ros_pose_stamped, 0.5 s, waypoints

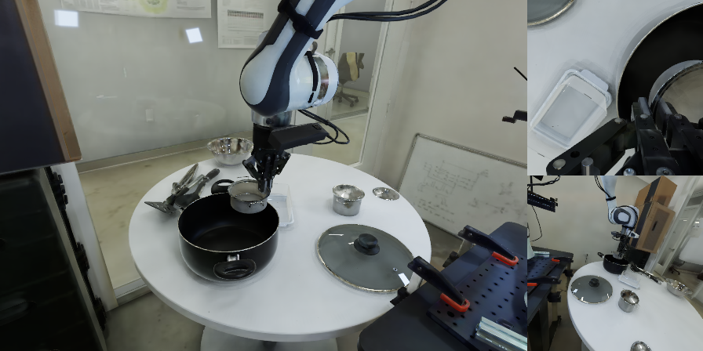R 539 204 172, 3 3 -100, -6 100 3, 10. Camera 42 555 515, 73 -51 -45, -56 -83 3
pose: {position: {x: 0.5387, y: 0.2040, z: 0.1720}, orientation: {x: -0.029, y: 0.999, z: 0.015, w: 0.015}}
gripper: {position: 0.0103}

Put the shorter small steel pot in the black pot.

pose: {position: {x: 0.5511, y: 0.2821, z: 0.1658}, orientation: {x: -0.046, y: 0.999, z: 0.000, w: -0.002}}
gripper: {position: 0.0004}
